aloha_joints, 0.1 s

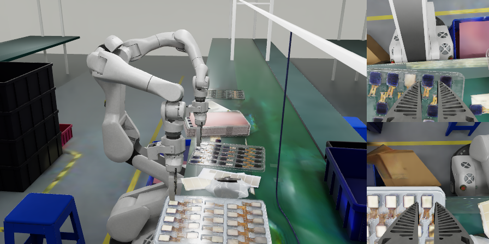R joints 60 -76 -164 -81 -91 72 -15, 366 -577 99, -1 0 -100, 2 100 0, 39. L joints -24 23 130 -100 2 -22 -53, 429 50 49, 0 0 -100, 6 100 0, 40. Camera 526 -1767 831, -9 93 -34, 99 10 0
[-0.426, 0.408, 2.274, -1.750, 0.034, -0.385, -0.925, 0.33, 1.047, -1.329, -2.858, -1.406, -1.582, 1.254, -0.261, 0.32]

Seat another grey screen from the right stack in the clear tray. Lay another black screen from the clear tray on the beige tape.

[-0.405, 0.399, 2.278, -1.739, 0.051, -0.378, -0.911, 0.33, 1.021, -1.330, -2.851, -1.401, -1.575, 1.229, -0.259, 0.33]
